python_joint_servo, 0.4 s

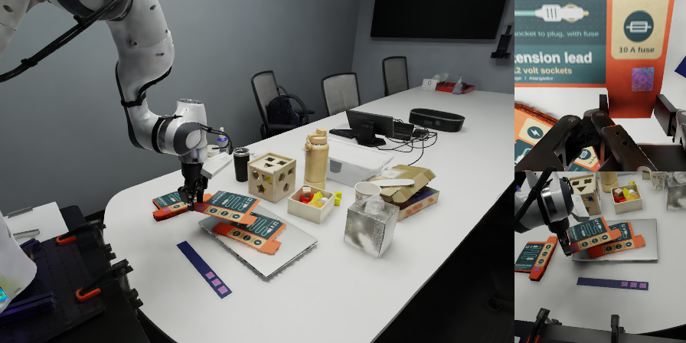R joints -9 40 18 -126 -26 161 -89, 504 130 97, -4 6 -100, -89 -46 0, 49. Camera 123 -661 629, 57 69 -44, 77 -64 -2
arm.servo_j([-0.162, 0.692, 0.313, -2.205, -0.452, 2.813, -1.548])
arm.gripper.move(0.049)

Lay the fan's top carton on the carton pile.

arm.servo_j([-0.071, 0.682, 0.400, -2.235, -0.645, 2.703, -1.840])
arm.gripper.move(0.039)
